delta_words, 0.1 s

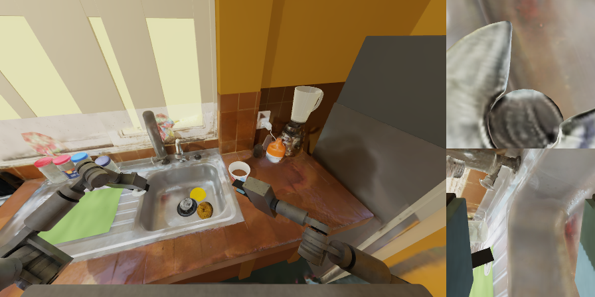R 60 480 386, -68 27 68, 41 91 4, 32. L -406 592 472, 12 90 43, 99 -8 -12, 67. Base. Camera 809, 0 60 80, 100 0 0

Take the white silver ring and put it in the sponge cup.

R left 49 up 5 near 4 tipaway 1 ccw 6 tipright 4 close 1 L right 34 up 15 near 8 tipnear 2 ccw 11 tipright 5 close 15 B500500500
